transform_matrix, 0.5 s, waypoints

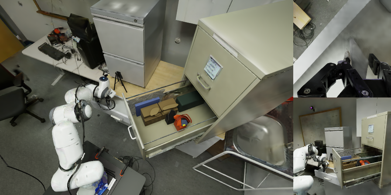R 567 352 -74, -8 7 -99, 69 72 0, 33. Camera 108 -350 1098, 49 28 -82, 50 -87 0
matrix: -0.717 0.693 -0.076 0.567 0.689 0.721 0.074 0.352 0.106 0.000 -0.994 -0.074; gripper: 0.033

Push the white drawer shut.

matrix: -0.718 0.692 -0.075 0.568 0.688 0.722 0.076 0.354 0.107 0.003 -0.994 -0.075; gripper: 0.046
